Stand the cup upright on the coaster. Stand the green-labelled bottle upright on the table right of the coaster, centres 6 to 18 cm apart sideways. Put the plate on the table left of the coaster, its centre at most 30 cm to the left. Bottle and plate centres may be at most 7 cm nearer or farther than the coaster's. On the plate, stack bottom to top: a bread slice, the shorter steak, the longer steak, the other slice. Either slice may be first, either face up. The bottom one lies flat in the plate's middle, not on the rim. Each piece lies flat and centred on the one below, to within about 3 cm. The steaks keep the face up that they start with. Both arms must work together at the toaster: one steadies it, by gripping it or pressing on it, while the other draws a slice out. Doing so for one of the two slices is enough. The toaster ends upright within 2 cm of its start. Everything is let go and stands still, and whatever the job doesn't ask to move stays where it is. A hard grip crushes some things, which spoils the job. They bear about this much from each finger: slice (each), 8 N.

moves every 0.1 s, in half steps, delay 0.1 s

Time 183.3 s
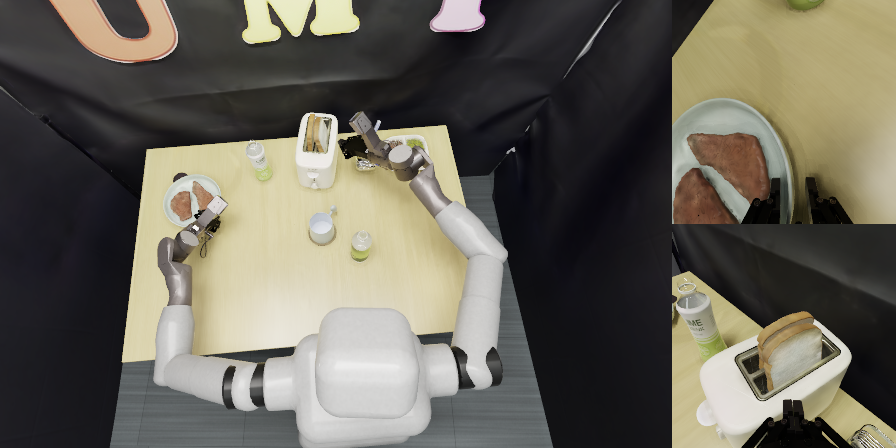C569 R498756419431547555562500579000e591726317 L388803374505575566574542447018e398750248

L499504504502500500477
L500502502500500500487
L500502500500500498494
L500502500500500500495
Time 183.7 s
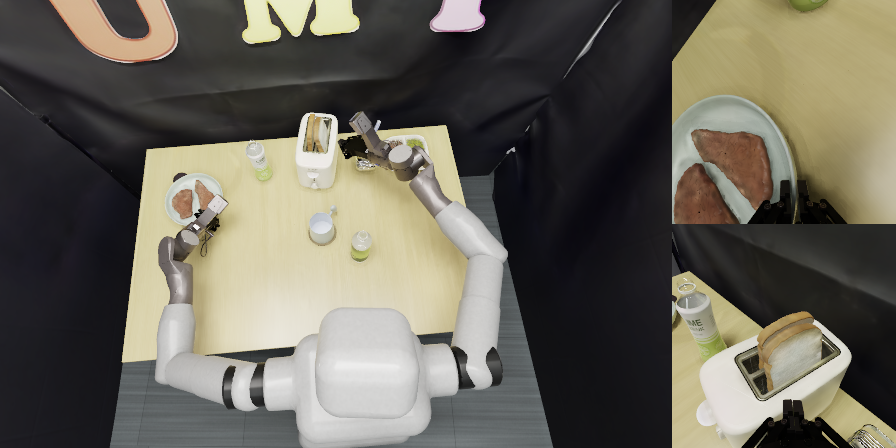C569 R498756419431547555562500578000e591726317 L388803374505574567574542447006e398750249

L500502500500500500495
L500484500
L500468500
L500458502
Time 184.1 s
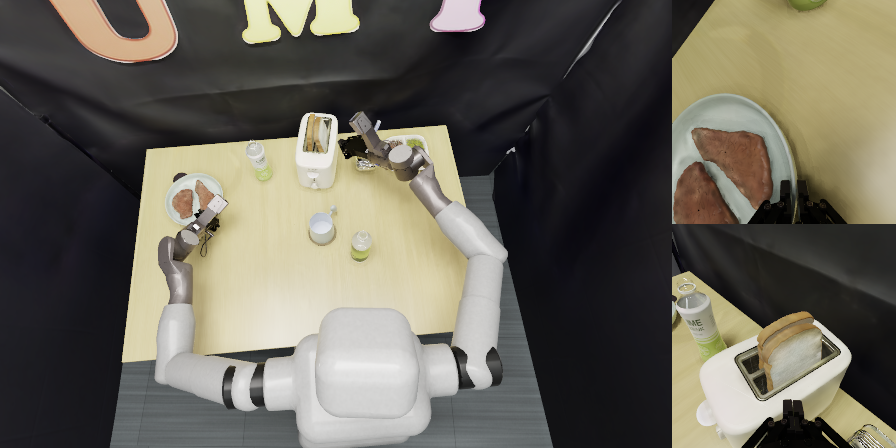C569 R498756419431547555562500578000e591726317 L388802373505575566574541447006e398749248

L499456506
L497470506
L497482506
L497488504
